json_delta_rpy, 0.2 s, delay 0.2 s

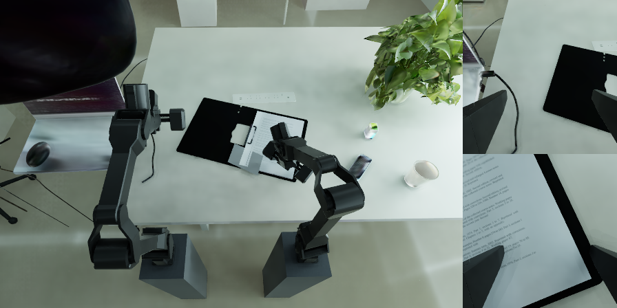R 316 -208 26, 33 -21 -92, -66 -74 -7, 86. L 353 230 276, 77 1 -64, 0 -100 -1, 86. Camera -191 2 876, 55 0 -83, -1 -100 -1

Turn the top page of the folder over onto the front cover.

{"right": {"position": {"x": 0.9, "y": 2.3, "z": -0.4}}}
